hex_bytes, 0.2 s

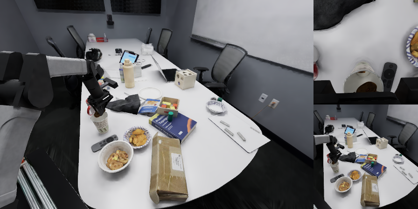R -293 435 504, 14 98 15, 78 -2 -62, 38. Camera 580, 2 59 80, 100 -4 0

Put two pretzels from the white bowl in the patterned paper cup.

7E580888680780B801861
